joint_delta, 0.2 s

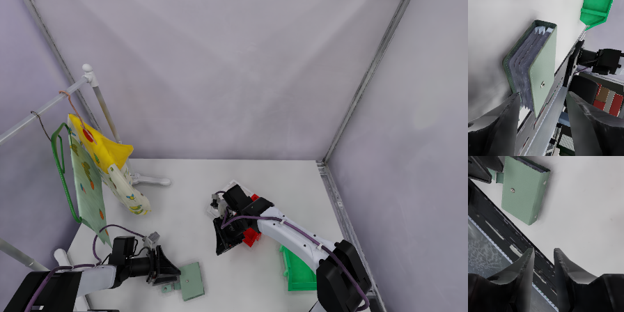R joints 39 97 75 -47 -28 14, 217 -16 140, -5 58 -82, 49 -70 -52, 20. L joints -1 82 13 8 61 -32, 166 143 48, 22 -88 -42, 12 -41 91, 45. Camera -59 -36 893, 68 -3 -73, -1 -100 3

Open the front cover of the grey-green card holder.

R478524516390524589499 L500500500499500500501
